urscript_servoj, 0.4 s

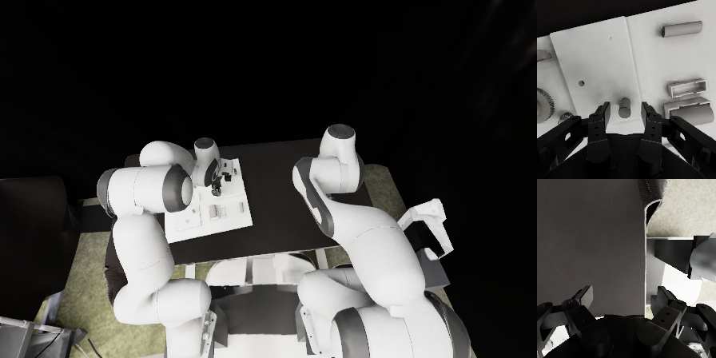R joints -1 -41 1 -155 1 112 44, 323 -249 309, -2 0 -100, -100 0 2, 85. L joints 1 23 -9 -129 7 152 33, 535 163 55, 0 0 -100, -100 4 0, 42. Camera -175 -33 1194, 55 -3 -83, -6 -100 -1
servoj([-0.0088, -0.7212, 0.0105, -2.6972, 0.0130, 1.9609, 0.7722]) # right
rq_move(0) # right
servoj([0.0123, 0.4042, -0.1616, -2.2453, 0.1262, 2.6451, 0.5748]) # left
rq_move(128) # left

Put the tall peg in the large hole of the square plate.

rq_move(254) # left
